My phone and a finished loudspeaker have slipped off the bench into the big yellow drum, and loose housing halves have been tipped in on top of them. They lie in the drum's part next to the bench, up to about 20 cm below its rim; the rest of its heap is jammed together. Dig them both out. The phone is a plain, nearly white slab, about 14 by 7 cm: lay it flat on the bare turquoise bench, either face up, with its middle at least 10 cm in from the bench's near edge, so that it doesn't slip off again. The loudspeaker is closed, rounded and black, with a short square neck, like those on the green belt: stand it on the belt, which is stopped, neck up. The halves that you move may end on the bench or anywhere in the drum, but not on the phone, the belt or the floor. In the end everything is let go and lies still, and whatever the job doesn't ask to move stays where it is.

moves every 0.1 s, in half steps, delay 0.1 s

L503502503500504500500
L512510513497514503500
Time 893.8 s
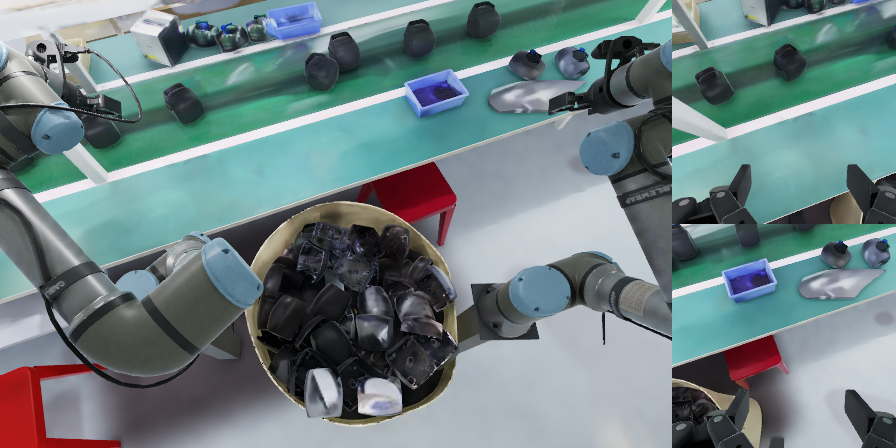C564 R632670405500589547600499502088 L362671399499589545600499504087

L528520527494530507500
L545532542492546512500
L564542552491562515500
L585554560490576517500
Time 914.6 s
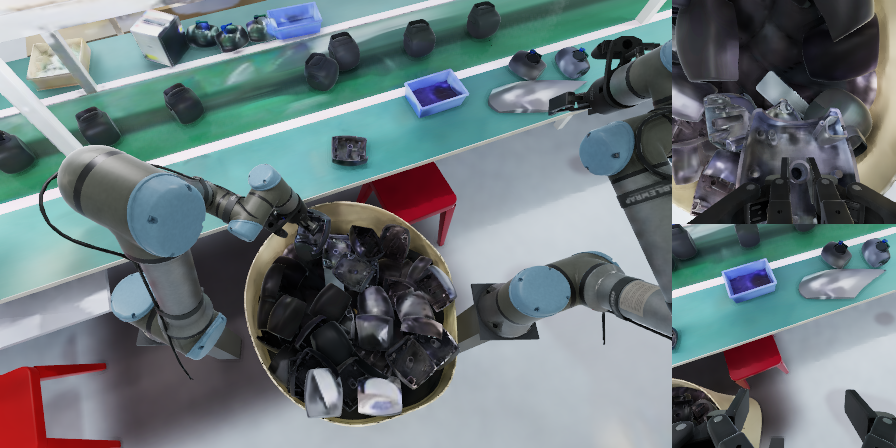C564 R632670405500589547600499502088 L479770377533594494426530560018

L491386532
L490408519
L492440512
L495472504
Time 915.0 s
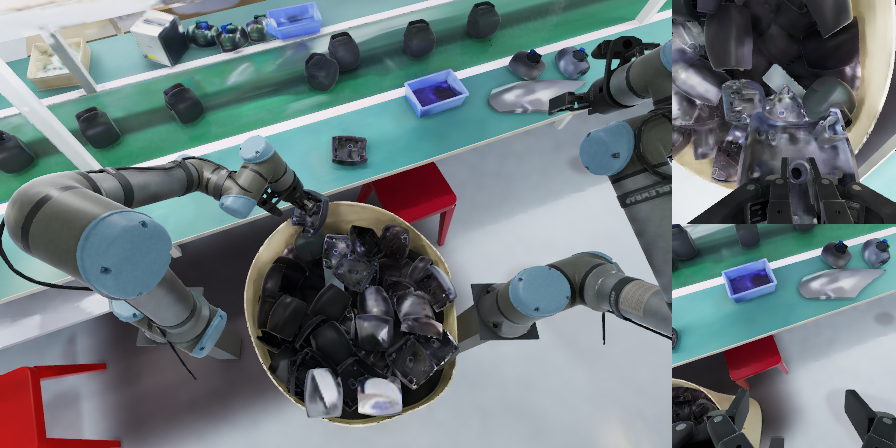C564 R632670405500589547600499502088 L477753381533594494426530560018

L499492503
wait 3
L502500506498498501490
L505500522493492503490
L507500545483484507490
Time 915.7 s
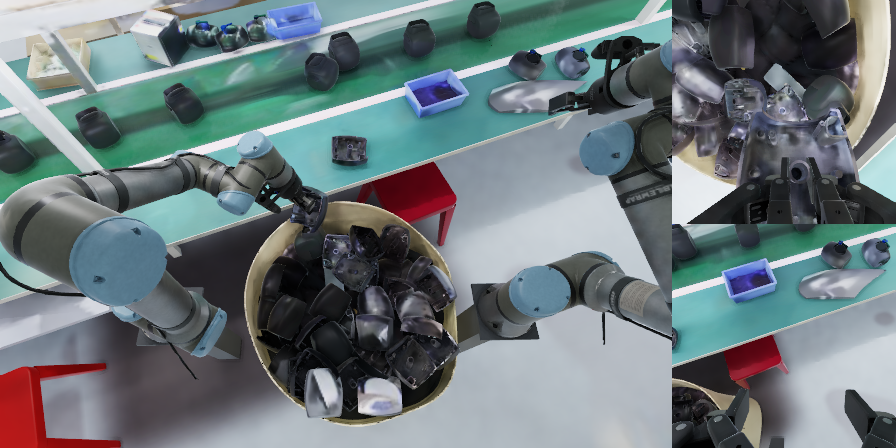C564 R632670405500589547600499502088 L478752382533594493425531558018

L507500566475476512490
L508500583468472517490
L506502595463466519490
L505504602460464523490
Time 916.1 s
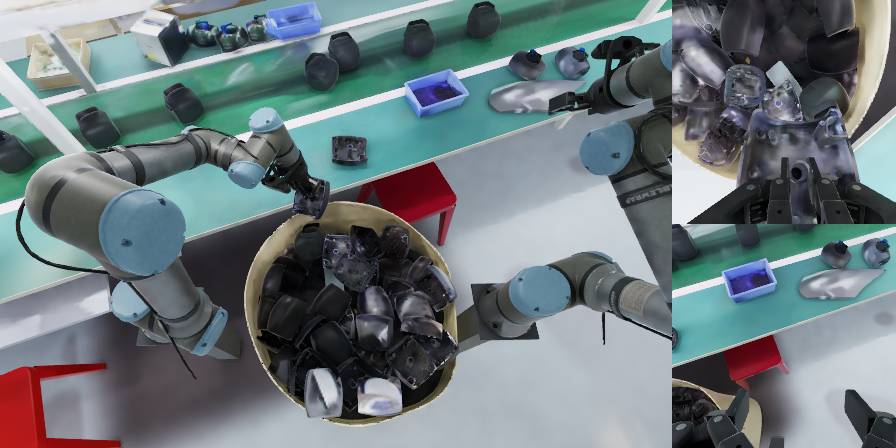C564 R632670405500589547600499502088 L479752396527595481414532539018

L500506601459460525490
L498506600457460528490
L491506594458460530490
L490506586460464529490
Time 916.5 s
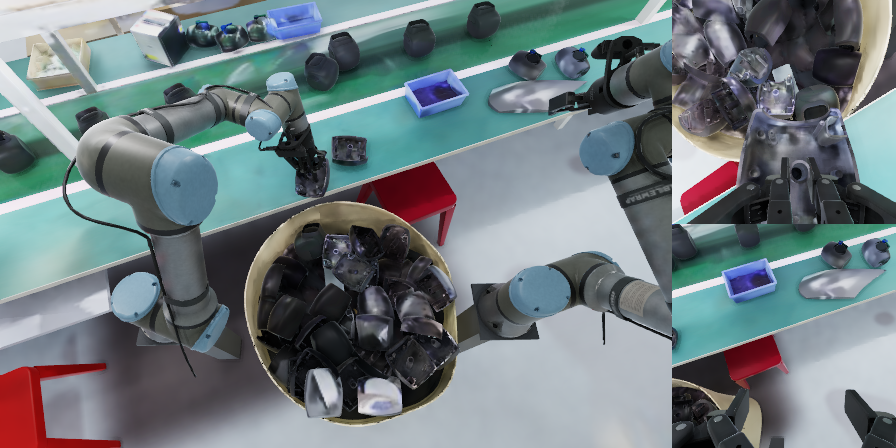C564 R632670405500589547600499502088 L479752415518591462403523508018

L486506572464468530490
L486506562467470526490
L487506548473476524490
L488506535479482517490
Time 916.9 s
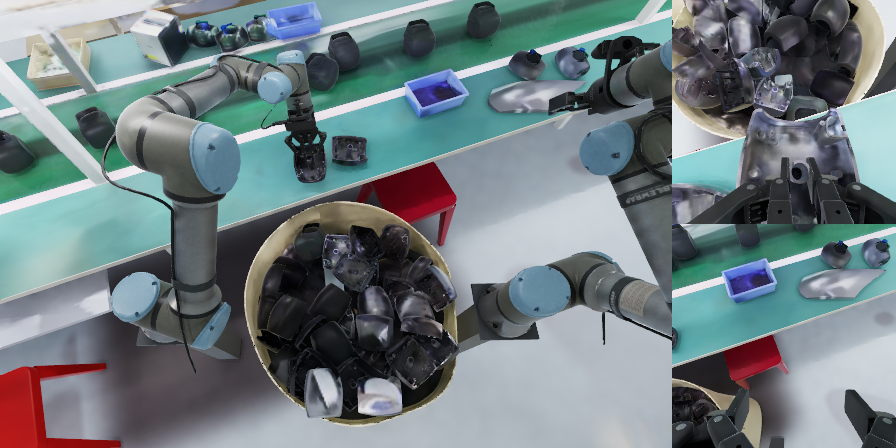C564 R632670405500589547600499502088 L476753427512583446401506486018

L493504520487490512490
L495504509493494505490
hold
hold
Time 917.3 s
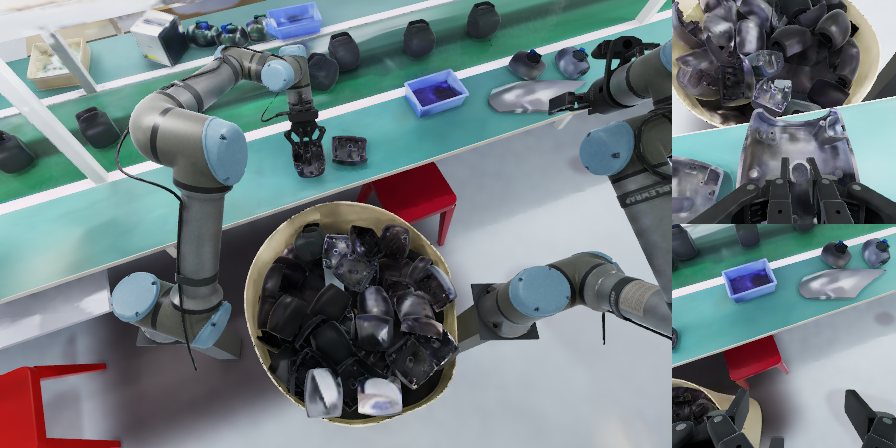C564 R632670405500589547600499502088 L476753429511581442402500481018

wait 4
L499514498
L499524498
L500534500
L500532500
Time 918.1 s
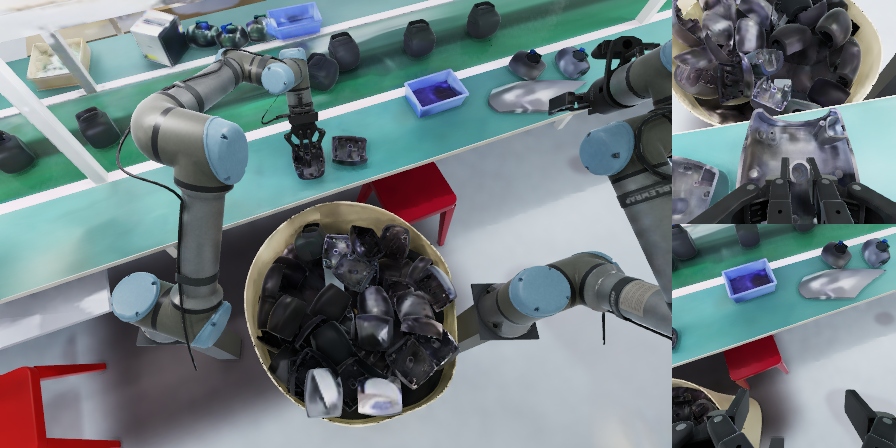C564 R632670405500589547600499502088 L475756429511581442402500481018

L500526500
L500514500500500500523
L500504500500500500523
L500500500500500500523
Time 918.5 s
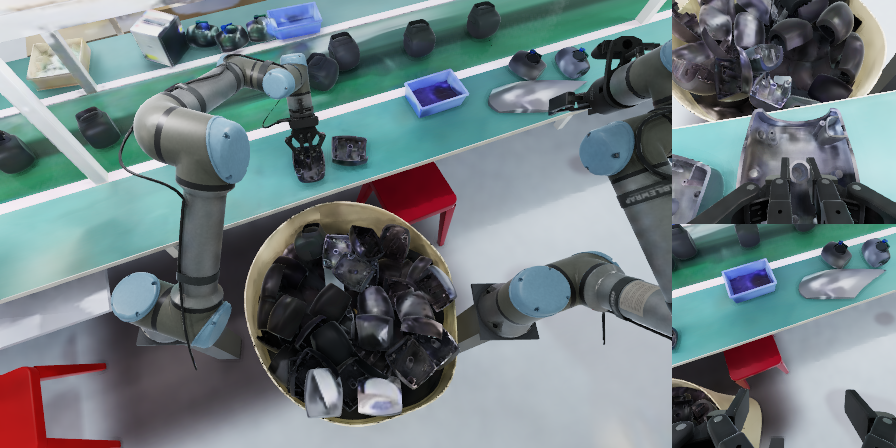C564 R632670405500589547600499502088 L475760429511581442402500481027

L500500500502500499515
hold
hold
L501496502
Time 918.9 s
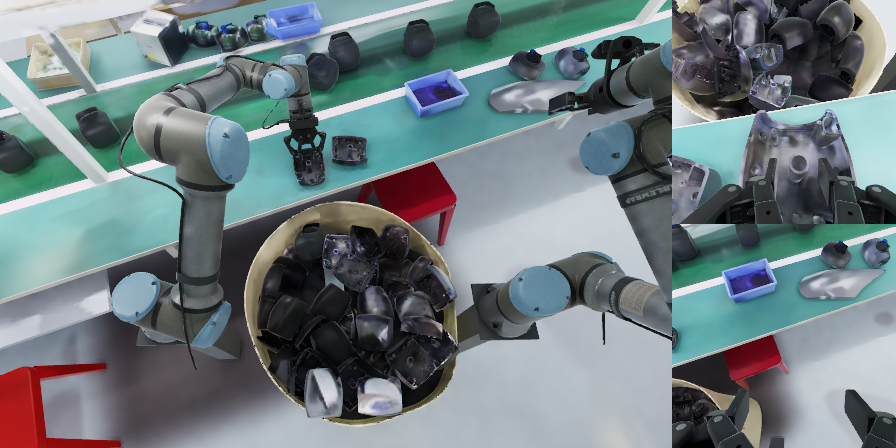C564 R632670405500589547600499502088 L475760429511581442402500481041

L501496502
hold
hold
hold
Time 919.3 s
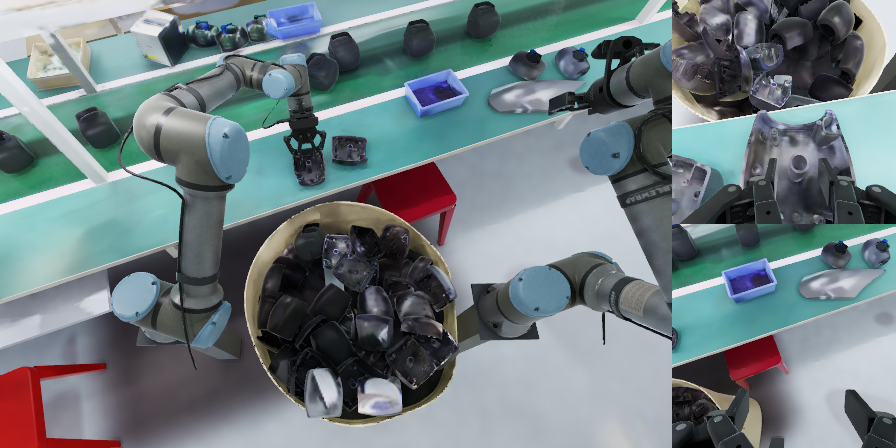C564 R632670405500589547600499502088 L475760429511581442402500481041

hold
L501488502498500501511
L500476504498500501511
L499468507498500501510
L499470507
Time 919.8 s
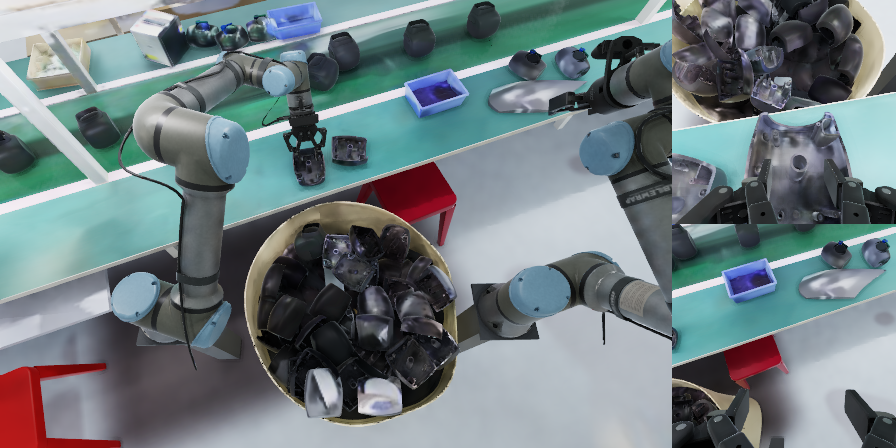C564 R632670405500589547600499502088 L475756429511580442402500481053

L499468507497500499500
L499468507
L500478504
L502478499492500497536
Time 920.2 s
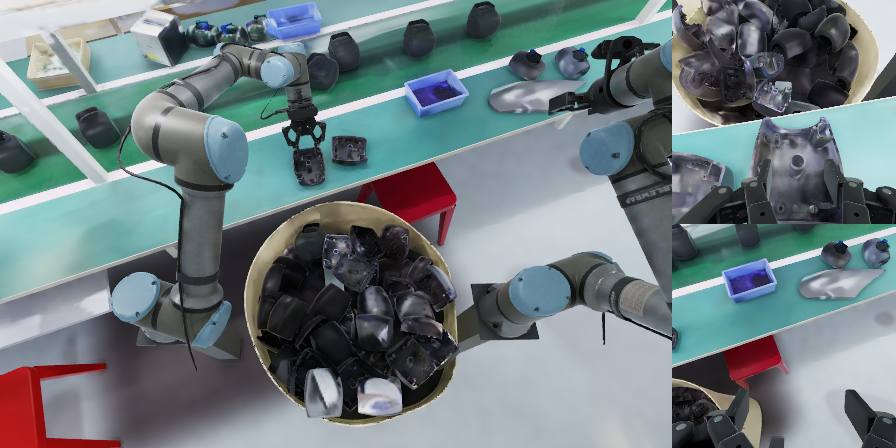C564 R632670405500589547600499502088 L475751431511580441402500481052

L503474492487500494536
L504468490482500492535
L504474488483500494522
L501486493488500496509
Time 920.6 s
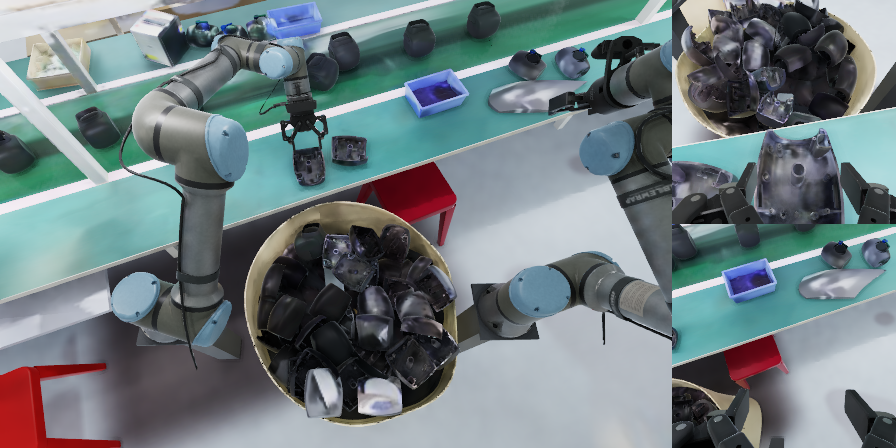C564 R632670405500589547600499502088 L476745429515574434402502481088

L501496497
L500504500
hold
L499504498
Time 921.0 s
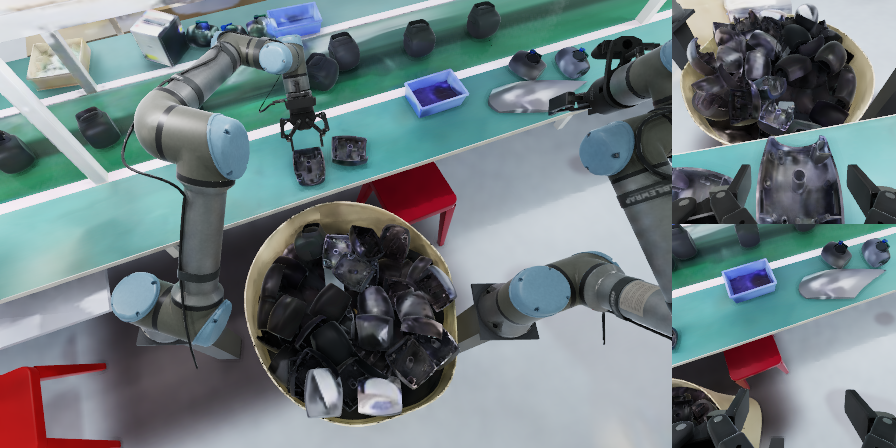C564 R632670405500589547600499502088 L476744429515572432402503481087

L499504498
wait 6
L503502497503502501500
L508506488507502506500
L515512474515502509500
L523514461521500515500
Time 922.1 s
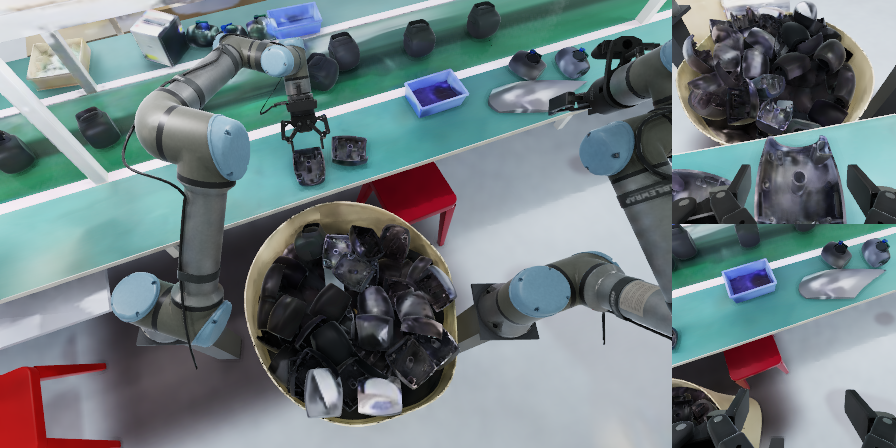C564 R632670405500589547600499502088 L477747427512574434402500482087

L526516448529500518500
L530518440534500521500
L531518433540498518500
L531516427544494517500
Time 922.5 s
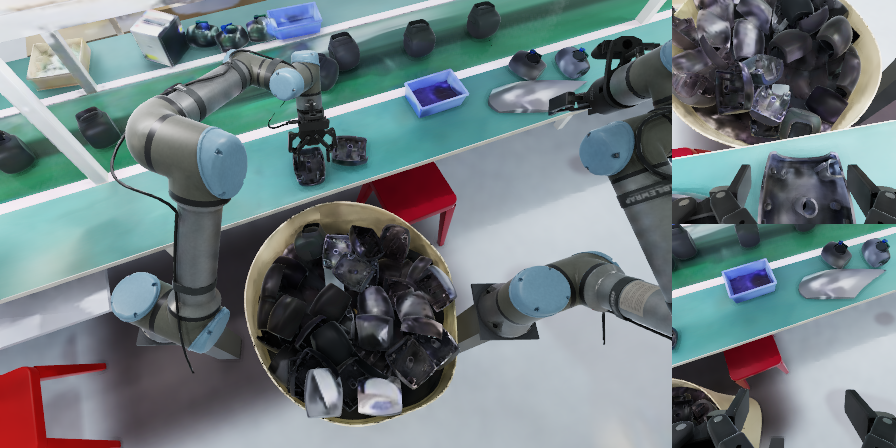C564 R632670405500589547600499502088 L482751417503587450402492481087

L527512422546492514500
L522508422546490512500
L517504424543488506500
L512498428542486502500
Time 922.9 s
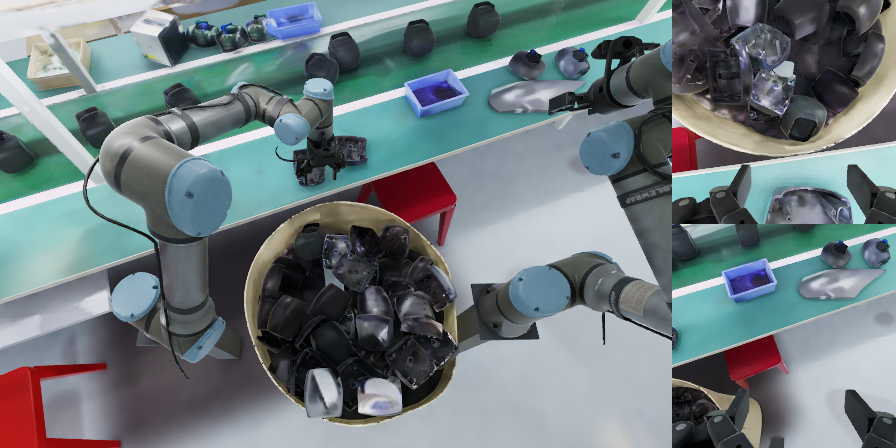C564 R632670405500589547600499502088 L486753402497597477404491473087

L508496434538488498500
L505494444532490498500
L502494456523492497500
L500492474514494498500
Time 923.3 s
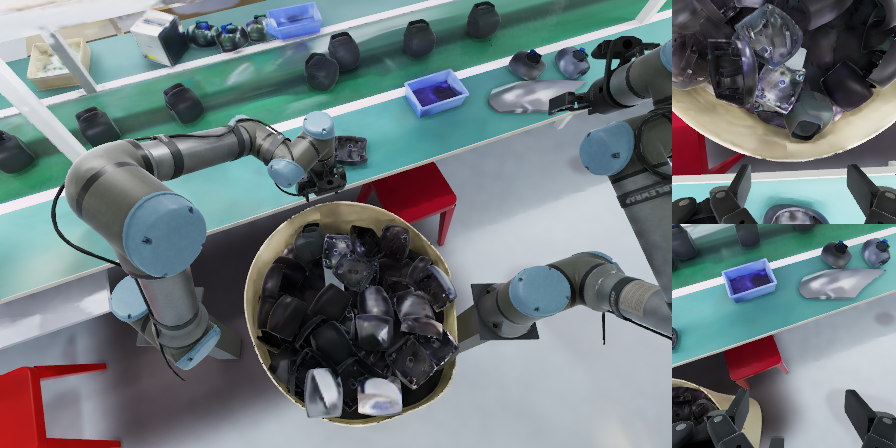C564 R632670405500589547600499502088 L487753393499600495406497466087

L500494489507496497500
L502496499
hold
L501496502
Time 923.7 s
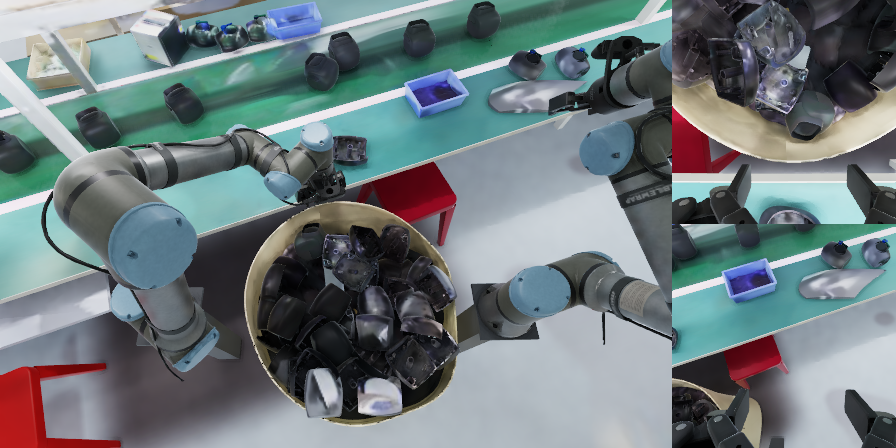C564 R632670405500589547600499502088 L487753390500600500407500463087

L501496502
L501496502
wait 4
L501504502
L502514504502502499500
L503532507506504500500
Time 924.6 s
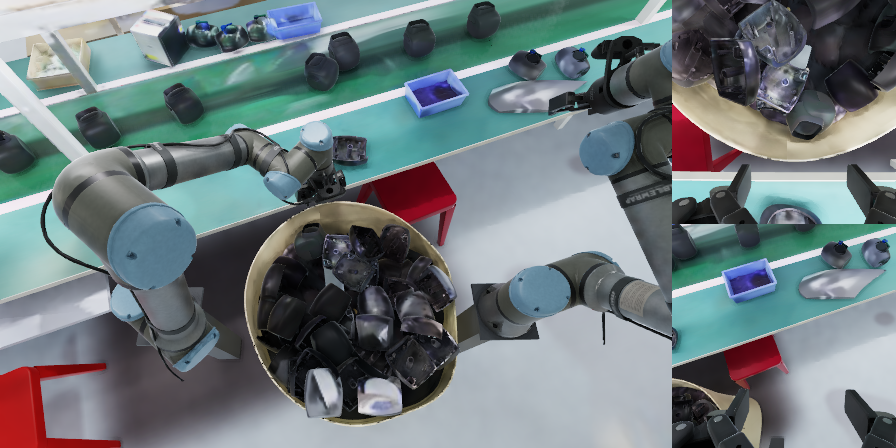C564 R632670405500589547600499502088 L487752391501600500407501463087

L504552509508506499500
L505566511510508498500
L503576512512508497500
L500584511514510497500
